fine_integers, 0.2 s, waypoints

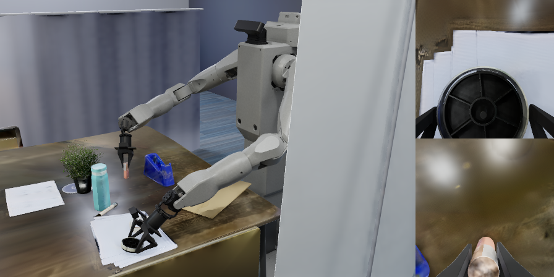R 658 -309 71, 24 41 -88, 87 -50 1, 25. L 883 272 30, 73 -13 -67, -17 -99 0, 89. Base. Head 0 58. Camera 1377 1459 895, -53 -77 -34, -82 57 0
65776,-30870,7143,-24494,-14246,-6204,2512,88350,27247,3026,27921,-2406,12501,8942,0,0,0,3,10175

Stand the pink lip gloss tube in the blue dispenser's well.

65769,-30907,7439,-24491,-14245,-6204,984,88350,27247,3026,27921,-2406,12501,8958,-2,0,-6,0,10193
